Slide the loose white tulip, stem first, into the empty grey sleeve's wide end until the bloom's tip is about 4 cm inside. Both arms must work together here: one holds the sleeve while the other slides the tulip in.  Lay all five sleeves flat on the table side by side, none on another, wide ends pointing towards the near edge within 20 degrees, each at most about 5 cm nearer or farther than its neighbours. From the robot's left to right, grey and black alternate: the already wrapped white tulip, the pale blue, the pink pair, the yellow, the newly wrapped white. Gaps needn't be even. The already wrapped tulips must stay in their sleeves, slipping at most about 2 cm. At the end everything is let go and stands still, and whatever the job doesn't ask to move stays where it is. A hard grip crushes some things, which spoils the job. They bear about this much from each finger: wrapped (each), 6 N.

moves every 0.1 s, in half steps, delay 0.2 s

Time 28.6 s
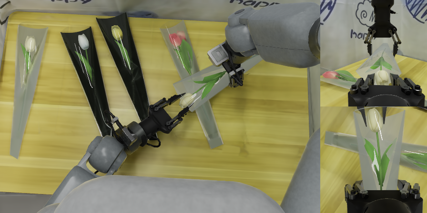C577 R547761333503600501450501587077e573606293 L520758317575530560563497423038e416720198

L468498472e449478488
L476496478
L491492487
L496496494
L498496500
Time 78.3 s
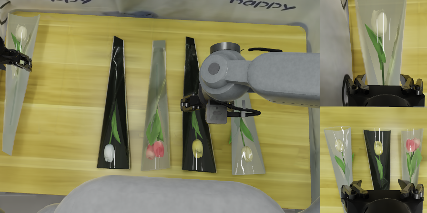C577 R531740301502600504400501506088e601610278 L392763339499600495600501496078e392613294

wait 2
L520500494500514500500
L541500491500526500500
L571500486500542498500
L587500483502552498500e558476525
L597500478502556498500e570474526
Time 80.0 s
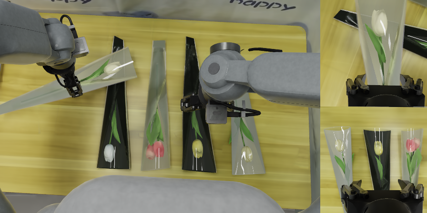C577 R531740301502600504400501506088e601610278 L437763330493600500531502405078e421605303

L516502477498558498500e496500498
L500500478498558500500e480502496
L498502476498556498500
L492502475498558496500
L482500477498558498500e481494493
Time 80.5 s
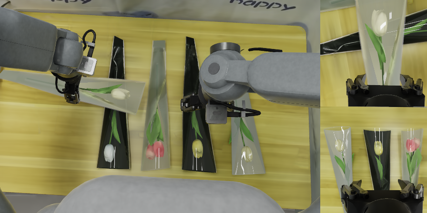C577 R531740301502600504400501506088e601610278 L441763326494600503472501404078e421604302

L480500476498558500500e469498492
L486500475498556496500
L486500475498556496500
L478500476498556500500
L480500474496558500500e475498492
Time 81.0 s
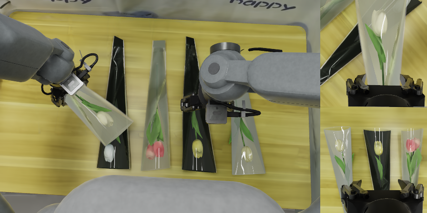C577 R531740301502600504400501506088e601610278 L437763323497600506430502429078e419602301

L480500474496558500500e459500489
L484500473498556498500
L486500473496558498500
L480524472496552500500e476520502
L480546478498546500500e467544511
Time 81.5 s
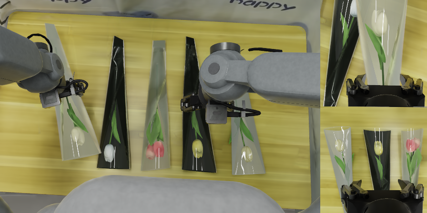C577 R531740301502600504400501506088e601610278 L432763318500600507402501481078e416603301

L490570479496524498500
L499578492498506498500
L502566498e483566517
L502546498e481550510
L502530500
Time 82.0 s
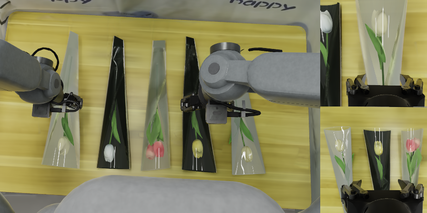C577 R531740301502600504400501506088e601610278 L430778314501600505400501502078e414613304

L502522498
L502512498500500500512
L502504498500500500512
L502502498500500500509
L502502498
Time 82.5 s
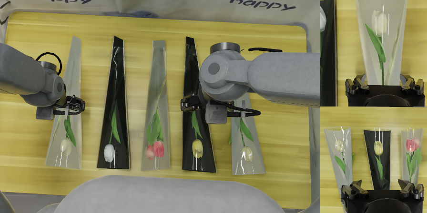C577 R531740301502600504400501506088e601610278 L430782315501600506400501502084e412619305

L504502496
L504502496
hold
hold
hold
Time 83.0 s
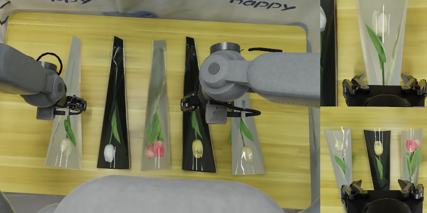C577 R531740301502600504400501506088e601610278 L430782315501600506400501502089e412618305

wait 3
L500472500
L500446500
L498406502
L496380496
L498368498e462386429
L500368496e459394417
L504394496
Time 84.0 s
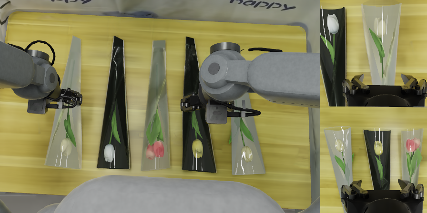C577 R531740301502600504400501506088e601610278 L430762315500600506400500502089e410602298

L502420498
L497460492
L498486496
L498500494
L498500496
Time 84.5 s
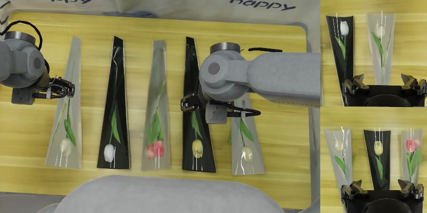C577 R531740301502600504400501506088e601610278 L431742315501600507400501502089e405585284

L498500496
hold
hold
hold
hold
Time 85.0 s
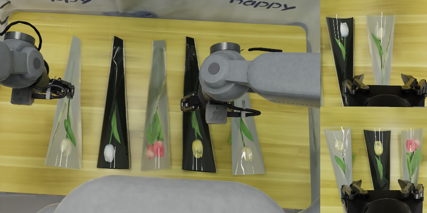C577 R531740301502600504400501506088e601610278 L430742315501600506400501502089e405585284

hold
hold
hold
hold
hold
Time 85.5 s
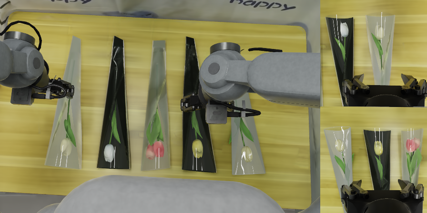C577 R531740301502600504400501506088e601610278 L430742315501600506400501502089e405585284

hold
hold
hold
hold
hold
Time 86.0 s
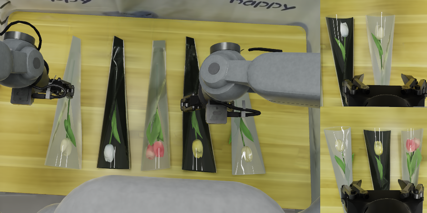C577 R531740301502600504400501506088e601610278 L430742315501600506400501502089e405585284

done
